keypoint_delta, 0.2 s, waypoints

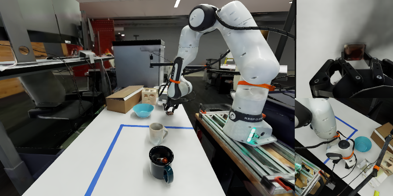R 185 480 895, -5 98 19, -97 1 -26, 56. Camera 496, 0 36 93, 100 1 0

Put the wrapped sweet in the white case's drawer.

R485441492468496499543496530
